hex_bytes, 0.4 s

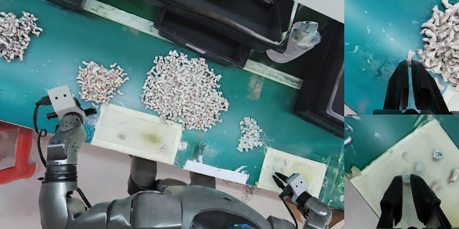R 534 718 -223, -29 84 46, 82 -3 57, 11. L -151 697 40, -18 83 52, 95 0 32, 5. Camera 735, 20 98 0, 98 -20 0

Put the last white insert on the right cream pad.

8068008028038027FBF27800800800800800800F9B
